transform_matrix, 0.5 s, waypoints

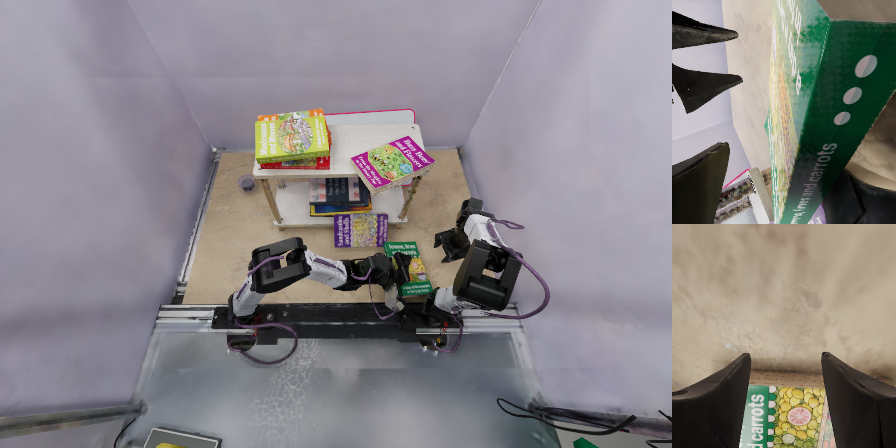R 211 -373 51, 6 -11 -99, -96 -26 -3, 53. L 162 -225 68, 18 -86 -47, -17 45 -88, 66. Camera -176 -3 952, 49 1 -87, 0 -100 -1
right matrix: 0.256 -0.965 0.059 0.211 -0.958 -0.262 -0.114 -0.373 0.125 -0.027 -0.992 0.051; gripper: 0.053
left matrix: -0.970 -0.166 0.179 0.162 -0.236 0.449 -0.862 -0.225 0.062 -0.878 -0.474 0.068; gripper: 0.066

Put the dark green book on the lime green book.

right matrix: 0.281 -0.959 0.039 0.208 -0.950 -0.283 -0.133 -0.379 0.139 0.001 -0.990 0.051
left matrix: -0.980 -0.197 0.042 0.163 -0.166 0.674 -0.720 -0.235 0.113 -0.712 -0.693 0.095; gripper: 0.052
